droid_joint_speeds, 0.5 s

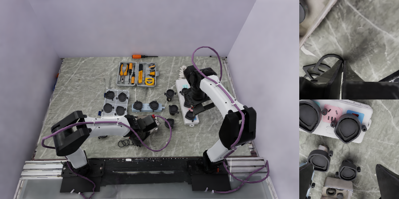R joints 17 91 79 -78 15 88, 268 -235 140, 7 -24 -97, -95 -31 1, 88. L joints -65 96 54 -35 -5 -18, 126 38 15, 17 -18 -97, -72 -69 0, 4. Camera -185 -1 953, 52 -2 -85, -2 -100 1

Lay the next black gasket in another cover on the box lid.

[0.00, 0.00, 0.00, 0.00, 0.00, 0.00, 0.00, 0.16, -0.23, 0.24, -0.41, 0.19, 0.34, 1.00]
